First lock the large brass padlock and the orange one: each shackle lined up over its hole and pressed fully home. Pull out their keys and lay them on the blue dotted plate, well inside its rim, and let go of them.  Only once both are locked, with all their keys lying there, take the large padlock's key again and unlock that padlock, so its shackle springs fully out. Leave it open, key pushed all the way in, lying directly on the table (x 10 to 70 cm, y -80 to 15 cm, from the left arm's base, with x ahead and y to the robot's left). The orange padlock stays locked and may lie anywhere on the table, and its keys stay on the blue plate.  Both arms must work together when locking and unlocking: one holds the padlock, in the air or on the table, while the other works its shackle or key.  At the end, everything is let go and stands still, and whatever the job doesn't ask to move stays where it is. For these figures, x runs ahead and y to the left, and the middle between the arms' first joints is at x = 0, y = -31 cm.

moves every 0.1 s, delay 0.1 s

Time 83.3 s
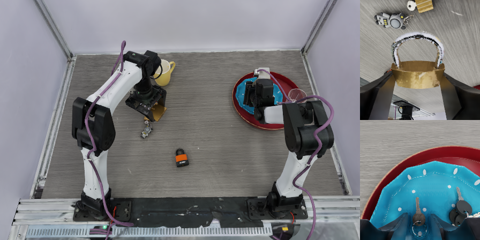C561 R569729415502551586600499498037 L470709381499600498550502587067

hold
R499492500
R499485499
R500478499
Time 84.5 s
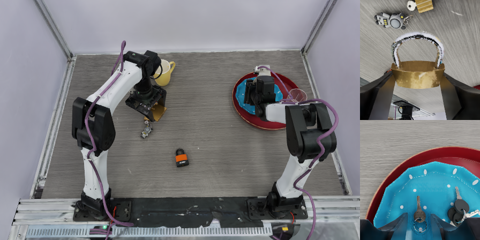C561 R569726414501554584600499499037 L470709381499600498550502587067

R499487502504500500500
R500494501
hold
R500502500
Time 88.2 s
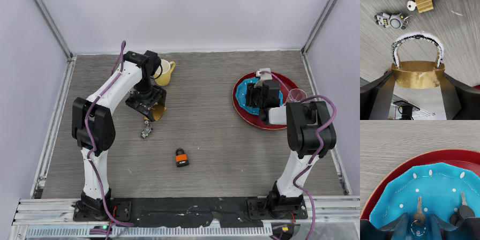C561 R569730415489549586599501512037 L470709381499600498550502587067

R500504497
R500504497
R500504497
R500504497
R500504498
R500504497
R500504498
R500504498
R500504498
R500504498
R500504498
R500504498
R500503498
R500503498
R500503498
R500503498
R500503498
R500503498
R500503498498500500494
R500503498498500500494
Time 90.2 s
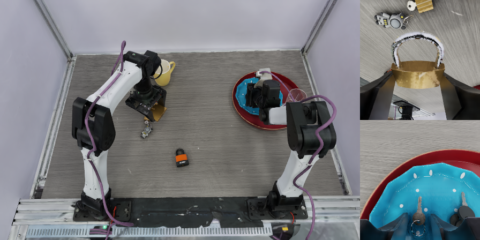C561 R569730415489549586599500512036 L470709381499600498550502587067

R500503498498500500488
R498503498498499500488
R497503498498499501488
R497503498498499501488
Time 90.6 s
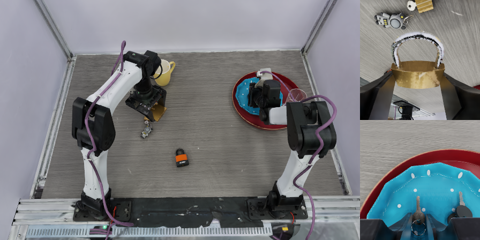C561 R570730415490549586599500512021 L470709381499600498550502587067

R497503498498499501488
R497503498498499501489
R497503498498499501490
R497503498498499501494
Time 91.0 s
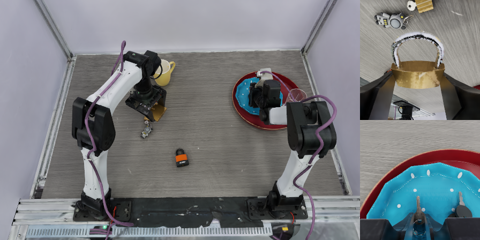C561 R570730415490549586599500512019 L470709381499600498550502587067

R497503498498499501494
R497503498498499501494
R497503498498499501504
R497503498
R497503498
R497503498
R497503498
R496503498
R497503498
R497496498
R497490498
R497477498
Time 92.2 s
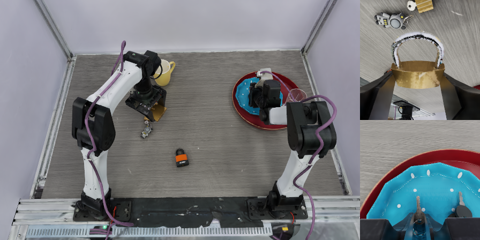C561 R570730415490550586599500512019 L470709381499600498550502587067

R497464499
R493450497500497501500
R488436499504496501500
R472424498509491501500
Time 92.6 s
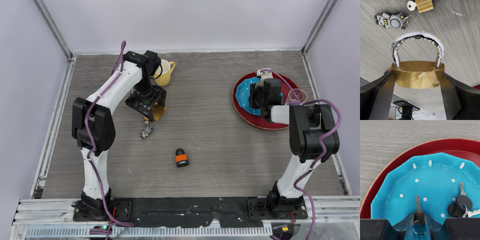C561 R569729409489561579599502513019 L470709381499600498550502587067

R475426507514492501500
R478432516517493501500
R472431513518491502500
R467430509518490502500
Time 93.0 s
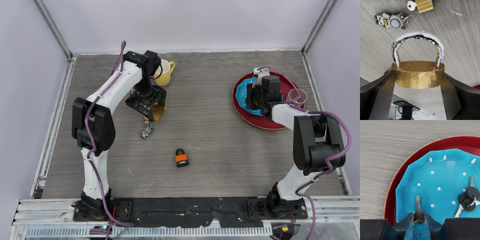C561 R564724404483564575598504519019 L470709381499600498550502587067

R469430512519490502500
R478432518521493502500
R479434517520493502500
R471433512519491502500
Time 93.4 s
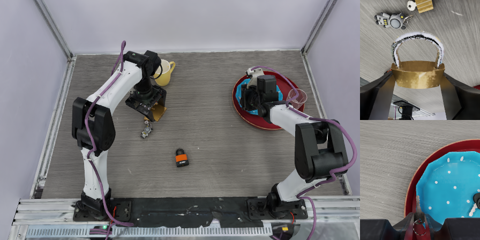C561 R557719400477564573596505526019 L470709381499600498550502587067

R474432514520492502500
R478432519521493503500
R488437524522496503500
R480440518521494503500
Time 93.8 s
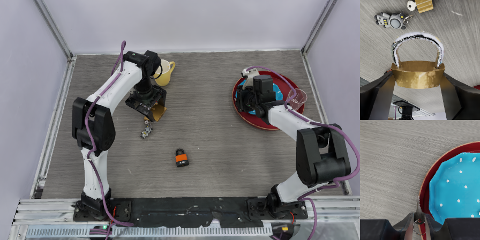C561 R551716397472564572595505532019 L470709381499600498550502587067

R468438510521490503500
R456435504521486504500
R464437507521488504500
R478442513520493504500
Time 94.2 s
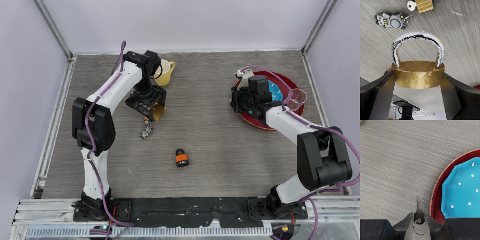C561 R542713393465563570591505541019 L470709381499600498550502587067

R476449510519493505500
R466452504518489505500
R455452498519486506500
R462453501519488506500
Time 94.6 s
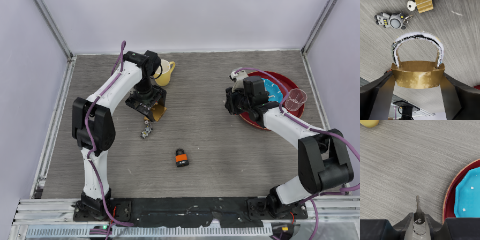C561 R536711390459562567588506548019 L470709381499600498550502587067

R463456499518488506500
R462459499518488506500
R455460495518486507500
R461459499518488507500
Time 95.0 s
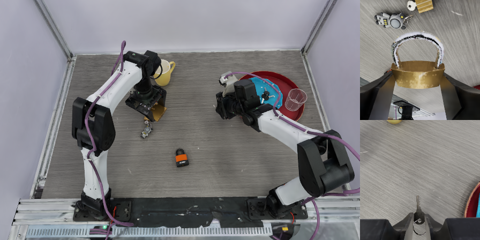C561 R527712384452562561581506558019 L470709381499600498550502587067

R461458500519489509500
R459457502519489510500
R451458497519486510500
R458457502519489510500
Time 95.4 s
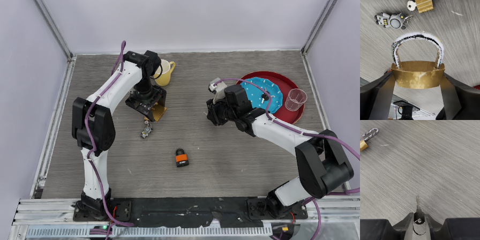C561 R516713377443561555573506568019 L470709381499600498550502587067

R458459502518489510500
R457462502517489510500
R452464498516487510500
R455465501516488511500
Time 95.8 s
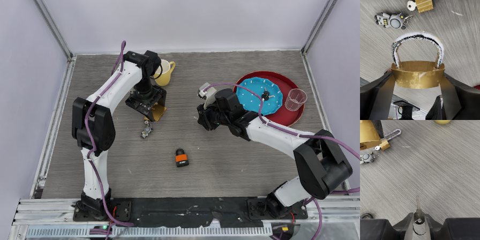C561 R508713373438561550566506575019 L470709381499600498550502587067

R459462505516490512500
R463458509517492512500
R462457509517492512500
R463457509516492513500
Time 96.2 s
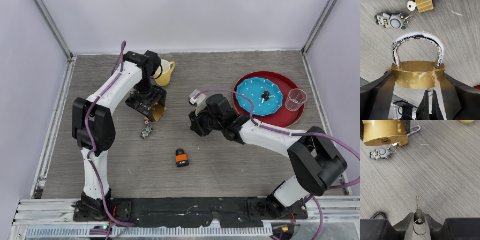C561 R502715368434561544560507580019 L470709381499600498550502587067

R465455512516493513500
R467453515517494514500
R467451515517495514500
R467450516517495514500
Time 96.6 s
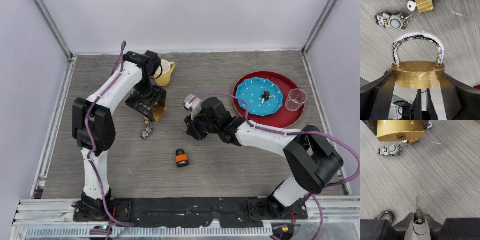C561 R499717365433562541556507582019 L470709381499600498550502587067

R467449516517495514500
R467449517517495514500
R469448519517496515500
R471448520517497515500
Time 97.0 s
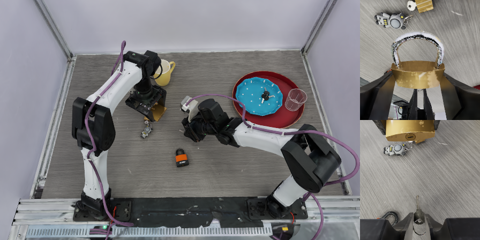C561 R497718364432562539554507584019 L470709381499600498550502587067

R473447521517497515500
R474448520516497515500
R474448520516498515500
R474448520516498514500
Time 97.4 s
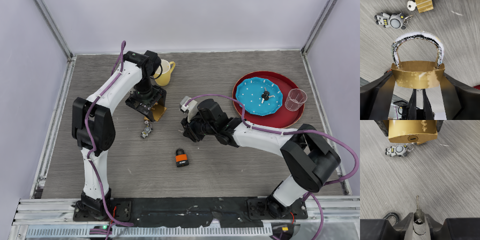C561 R496717364431561539553507584019 L470709381499600498550502587067

R476451519516498514500
R482459516513499512500
R489471511510499509500
R494478507507500506500
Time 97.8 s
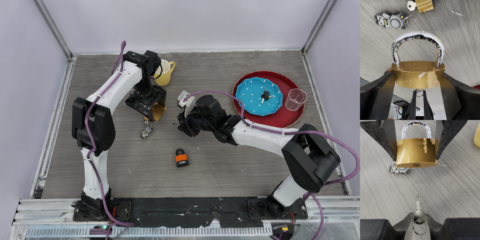C561 R491709368426552543551503586019 L470709381499600498550502587067

R496482506505500505500
R497488504503500503500
R499495502
hold
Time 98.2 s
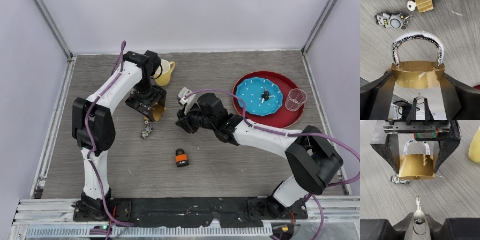C561 R490704369423546545551501586019 L470709381499600498550502587067

R502504499
R502505499
R502505499
R502505499
R502504499
R502504499
R501504499
R501504499
R501504499
R501504499
R501504499
R501503499
R501503499
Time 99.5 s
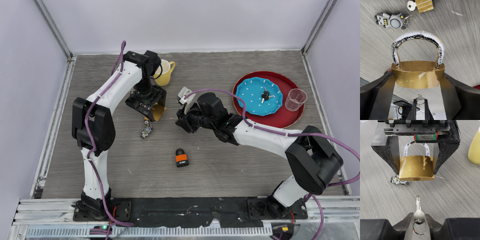C561 R490704369423546545551501586019 L470709381499600498550502587067

R500503500
R500502500
hold
R500502500499502499500 L503500499
R500502500499503499500 L507500497
R500502501498504498500 L510500495
R500501501498505499500 L512500495
